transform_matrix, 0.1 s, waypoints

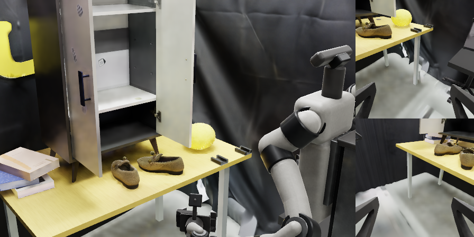R 335 -251 151, 59 80 -8, 81 -59 1, 89. L 340 250 148, 60 -79 -10, -80 -60 1, 89. Base. Camera -558 1165 968, 70 -63 -34, -67 -74 0
right matrix: 0.042 0.806 0.590 0.335 0.069 -0.592 0.803 -0.251 0.997 0.007 -0.080 0.151; gripper: 0.089
left matrix: 0.063 -0.798 0.599 0.340 -0.075 -0.603 -0.794 0.250 0.995 0.005 -0.097 0.148; gripper: 0.089
base: 0.000 0.000 0.000

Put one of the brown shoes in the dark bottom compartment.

right matrix: 0.051 0.809 0.585 0.335 0.080 -0.587 0.805 -0.252 0.995 0.006 -0.095 0.151
left matrix: 0.050 -0.808 0.588 0.335 -0.067 -0.590 -0.805 0.249 0.997 0.001 -0.083 0.151
